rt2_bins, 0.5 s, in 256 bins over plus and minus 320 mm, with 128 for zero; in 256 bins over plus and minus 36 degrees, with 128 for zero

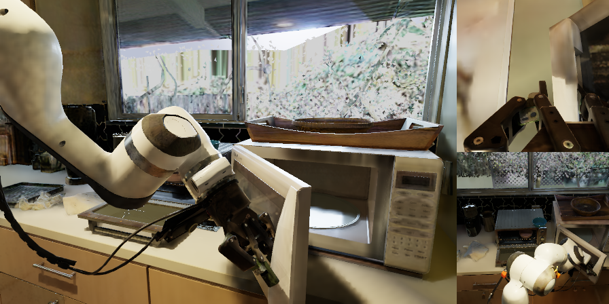R 422 -465 149, -7 -68 -73, 100 -9 0, 33. Camera 35 -596 426, 86 48 -18, 49 -87 -1

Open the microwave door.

0 110 170 128 134 127 73 160
